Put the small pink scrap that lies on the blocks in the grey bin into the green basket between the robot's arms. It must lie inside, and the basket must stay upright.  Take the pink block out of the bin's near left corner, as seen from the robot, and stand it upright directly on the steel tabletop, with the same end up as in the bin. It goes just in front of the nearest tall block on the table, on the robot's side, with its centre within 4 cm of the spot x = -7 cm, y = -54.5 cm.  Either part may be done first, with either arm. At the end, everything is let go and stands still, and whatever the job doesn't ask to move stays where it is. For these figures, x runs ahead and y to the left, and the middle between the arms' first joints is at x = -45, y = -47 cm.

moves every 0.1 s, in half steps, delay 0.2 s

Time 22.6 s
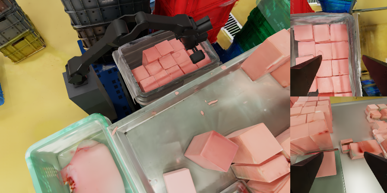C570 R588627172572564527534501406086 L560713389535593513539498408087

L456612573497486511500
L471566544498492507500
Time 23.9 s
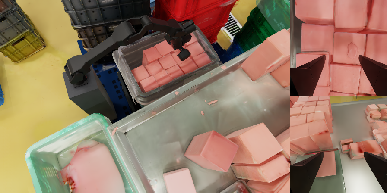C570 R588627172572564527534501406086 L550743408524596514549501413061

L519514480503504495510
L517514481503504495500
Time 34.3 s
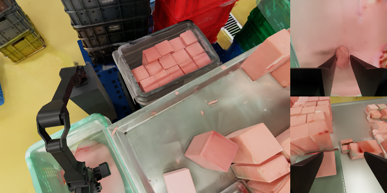C570 R588627172572564527534501406086 L437749236502599487408497461026

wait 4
L500498500500500500540
L500494500500500500540
L501496502500500500540
L500498500500500500537
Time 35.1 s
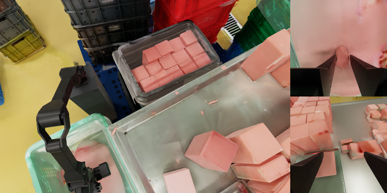C570 R588627172572564527534501406086 L437749236502599487408497461039

L501500502502500499517
L498500501500500500509
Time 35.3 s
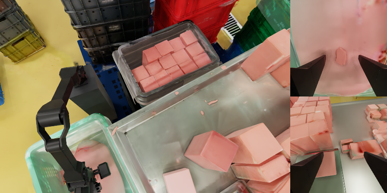C570 R588627172572564527534501406086 L437748236502599486408497461074

hold
hold
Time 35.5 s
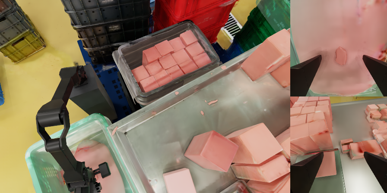C570 R588627172572564527534501406086 L437748236502599487408497461088

hold
hold
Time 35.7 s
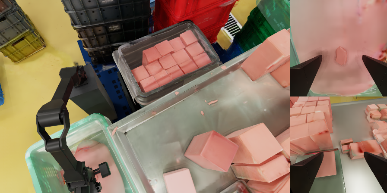C570 R588627172572564527534501406086 L437748236502599487408497461087

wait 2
L503484495
L501444489
L502392485
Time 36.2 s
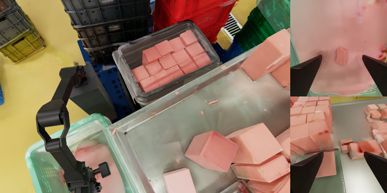C570 R588627172572564527534501406086 L437748236502599487408497461087

L501348489496500499500
L501324502
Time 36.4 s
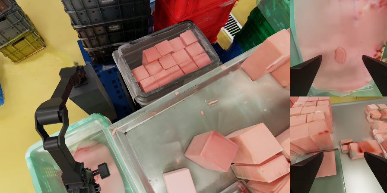C570 R588627172572564527534501406086 L437741235502599487408497461087

L497316518
L497332534498500499500
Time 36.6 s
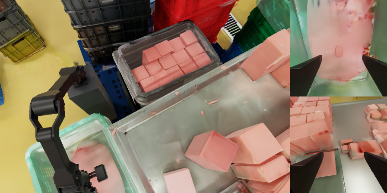C570 R588627172572564527534501406086 L437725234503599485408497461087

L494368539
L497418526
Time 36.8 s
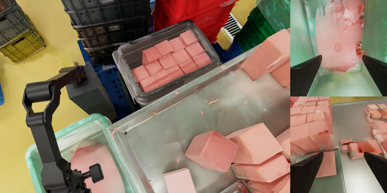C570 R588627172572564527534501406086 L437707236503599485408497461087

L499466513
L501494502
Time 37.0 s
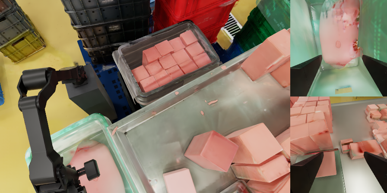C570 R588627172572564527534501406086 L437695239503599484408496462087

hold
hold
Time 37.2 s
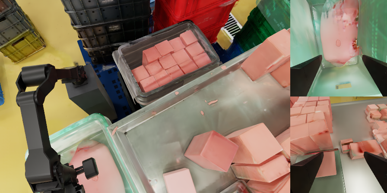C570 R588627172572564527534501406086 L436692239503599484408497462087

hold
hold
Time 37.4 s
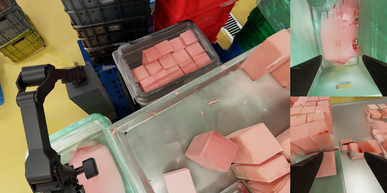C570 R588627172572564527534501406086 L436692239503599484408497462087

hold
hold
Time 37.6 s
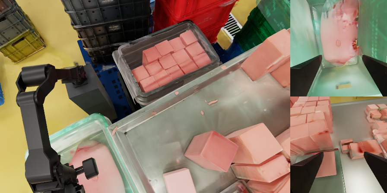C570 R588627172572564527534501406086 L436692239503599484408497462087

hold
hold
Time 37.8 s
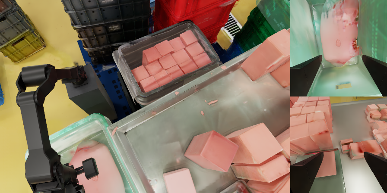C570 R588627172572564527534501406086 L436692239503599484408497462087

hold
hold
